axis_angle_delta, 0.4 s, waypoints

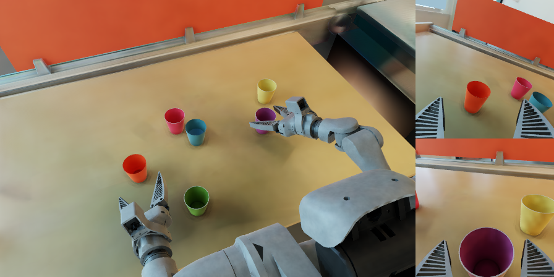R 552 -232 75, 80 29 -53, 33 -94 -1, 119. L 357 263 169, 93 1 -37, 13 -94 31, 119. Camera -57 209 903, 56 -20 -80, -34 -94 0

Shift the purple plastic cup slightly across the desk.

right position: 0.2 -0.1 0.1; rotation: -0.33 -0.53 -0.78 0.9
